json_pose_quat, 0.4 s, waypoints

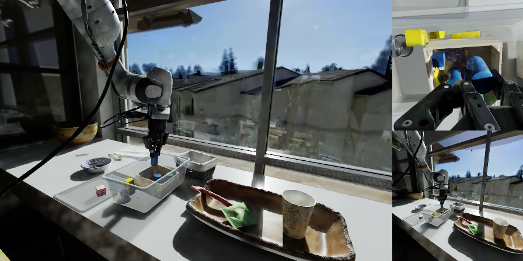R 574 68 151, -2 12 -99, 100 0 -2, 30. Camera -13 -469 435, 84 49 -22, 50 -86 2
{"arm": {"position": [0.574, 0.068, 0.151], "rotation": [0.048, -0.705, -0.707, -0.036], "gripper": 0.030}}

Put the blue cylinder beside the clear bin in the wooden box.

{"arm": {"position": [0.576, 0.074, 0.099], "rotation": [0.046, -0.706, -0.706, -0.035], "gripper": 0.000}}
